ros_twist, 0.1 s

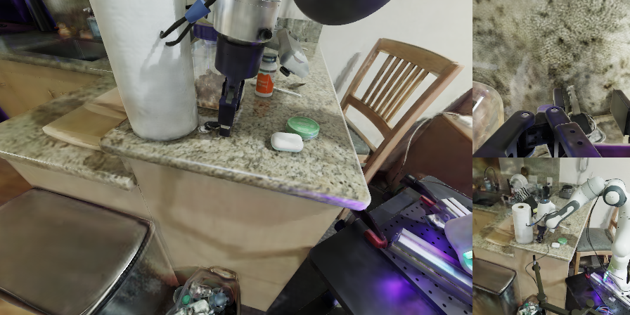R 416 413 16, 12 6 -99, -82 57 -6, 45. Camera 102 574 238, 64 -38 -66, -47 -88 6

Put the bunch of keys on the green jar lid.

twist: {linear: {x: 0.000, y: 0.000, z: 0.000}, angular: {x: 0.00, y: 0.00, z: 0.00}}
gripper: {position: 0.041}
